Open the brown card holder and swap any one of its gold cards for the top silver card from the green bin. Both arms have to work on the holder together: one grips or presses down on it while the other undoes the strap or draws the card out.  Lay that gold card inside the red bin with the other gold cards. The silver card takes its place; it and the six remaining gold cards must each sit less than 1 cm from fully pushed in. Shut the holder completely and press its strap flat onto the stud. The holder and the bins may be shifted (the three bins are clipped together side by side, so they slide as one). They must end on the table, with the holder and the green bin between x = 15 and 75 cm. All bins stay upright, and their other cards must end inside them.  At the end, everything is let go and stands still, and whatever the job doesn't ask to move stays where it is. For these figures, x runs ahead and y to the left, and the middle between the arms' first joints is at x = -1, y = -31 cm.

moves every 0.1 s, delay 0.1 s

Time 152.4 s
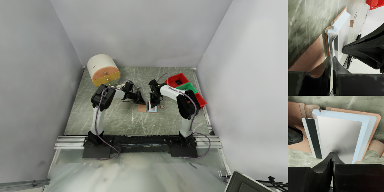C559 R522735365481598507598520497000 L511734373590543497542409498000

R505509499500501496500 L517502497501504500500
R505509499500501496500 L516505497500504500500
R505509499500500496500 L515506498500504500500
R505509499500500496500 L513509498499503500500
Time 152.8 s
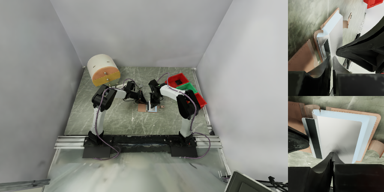C559 R522735365481598507598520497000 L514732373591541496541409494000

R505509499500501496500 L510512497498503501500
R505509499500501496500 L507514496497502502500
R505509499500501496500 L506515496497502502500
R505509499500500496500 L505515496496502502500
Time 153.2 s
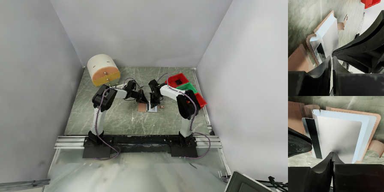C559 R522735365481598507598520497000 L515731374591540496540409492000

R505509499500500496500 L505516496496502502500
R505509499500501496500 L504514495496502502500
R505509499500501496500 L502510495497501502500
R505509499500501496500 L501504496
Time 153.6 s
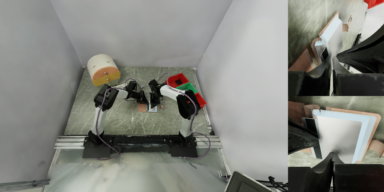C559 R522735365481598507598520497000 L517734373591541494541409493000

R505509499500501496500
R505509499500500496500
R505509499500500496500
R505509499500501496500 L492501500499498501500
R505509499500501496500 L486500501498497501500
R505509499500501496500 L485500501498496501500
R505509499500500496500 L482500499498496501500
R505509499500500496500 L480500500498495502500
